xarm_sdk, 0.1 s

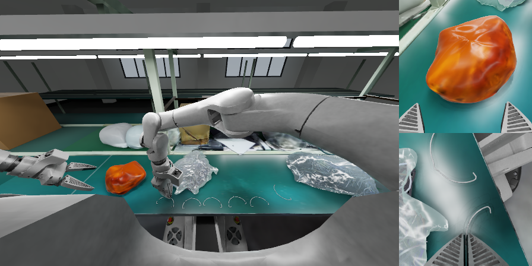R 94 184 22, 0 -1 -100, -91 41 0, 2. L 146 582 98, 41 -41 -82, -85 -50 -18, 119. Base. Camera -245 25 580, 87 0 -49, 0 -100 -1
right.set_servo_cartesian([94.1, 184.4, 21.9, -180.0, -0.4, -114.1])
right.set_gripper_position(16)
left.set_servo_cartesian([145.9, 582.1, 98.4, -167.7, -33.5, -66.0])
left.set_gripper_position(844)
base.move(0.0, 0.0, 0.0)

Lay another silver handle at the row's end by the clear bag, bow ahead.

right.set_servo_cartesian([94.4, 185.2, 21.8, -179.9, -0.2, -114.2])
right.set_gripper_position(0)
left.set_servo_cartesian([145.9, 582.1, 98.3, -167.7, -33.5, -66.0])
left.set_gripper_position(842)
